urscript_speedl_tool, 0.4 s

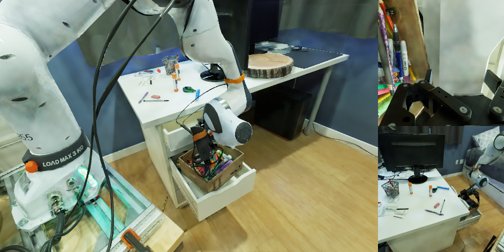R 8 545 720, -38 54 75, -26 -84 47, 88. Camera 432, -5 57 82, 100 9 0

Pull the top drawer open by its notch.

speedl(in_tool([0.000, -0.069, -0.099, 0.37, -0.01, 0.00]), a=5)
rq_move(0)
